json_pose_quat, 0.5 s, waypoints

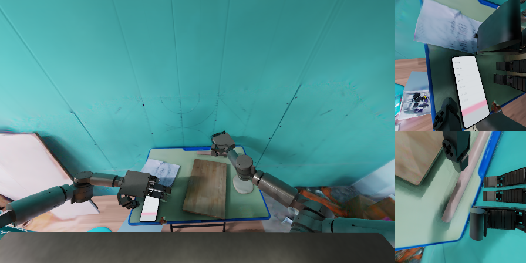R 632 -131 51, 15 5 -99, -97 22 -14, 47, tips -61 -64 139, -71 -119 138, -46 -136 136, -5 -90 64. L 331 225 42, -2 6 -100, 37 -93 -7, 105, tips -61 58 144, -84 174 130, -64 203 126, -11 105 33. Base. Camera 55 -2 704, 75 0 -66, 0 -100 0
{"right": {"position": [0.632, -0.131, 0.051], "rotation": [0.077, -0.626, 0.776, -0.027], "gripper": 0.047, "thumb": [-0.061, -0.064, 0.139], "index": [-0.071, -0.119, 0.138], "middle": [-0.046, -0.136, 0.136], "ring": [-0.005, -0.090, 0.064]}, "left": {"position": [0.331, 0.225, 0.042], "rotation": [0.032, -0.981, -0.191, 0.006], "gripper": 0.105, "thumb": [-0.061, 0.058, 0.144], "index": [-0.084, 0.174, 0.130], "middle": [-0.064, 0.203, 0.126], "ring": [-0.011, 0.105, 0.033]}, "base": [0.000, 0.000, 0.000]}

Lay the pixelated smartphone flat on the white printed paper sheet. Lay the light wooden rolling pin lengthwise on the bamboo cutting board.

{"right": {"position": [0.628, -0.129, 0.022], "rotation": [0.039, -0.604, 0.796, -0.007]}, "left": {"position": [0.327, 0.224, 0.021], "rotation": [0.027, -0.981, -0.191, 0.005], "gripper": 0.077, "thumb": [-0.057, 0.070, 0.137], "index": [-0.074, 0.156, 0.130], "middle": [-0.052, 0.182, 0.130], "ring": [-0.011, 0.105, 0.032]}}
